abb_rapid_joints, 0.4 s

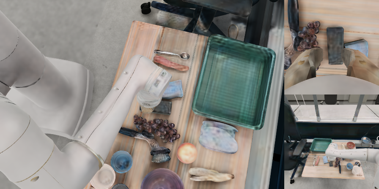R joints -20 43 73 100 -46 74 -112, 447 -30 120, 1 1 -100, 0 100 1, 63. Camera 467 -296 1126, -5 28 -96, 99 17 0
MoveAbsJ [-20.0,42.9,73.4,99.7,-46.1,74.0,-112.2], vmax, fine, tool0;
g_MoveTo 63.4;

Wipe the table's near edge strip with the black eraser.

MoveAbsJ [-17.9,45.1,72.6,100.7,-48.3,73.3,-111.7], vmax, fine, tool0;
g_MoveTo 62.7;
